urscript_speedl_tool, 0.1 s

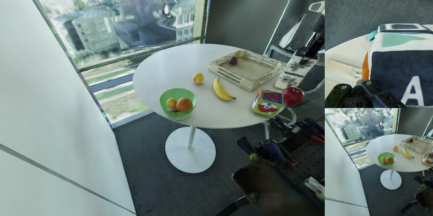R 604 310 555, 0 100 0, -64 0 -76, 70. Camera 448, -6 71 70, 100 8 0

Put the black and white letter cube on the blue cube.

speedl(in_tool([0.004, 0.002, 0.002, 0.00, 0.00, 0.00]), a=5)
rq_move(171)
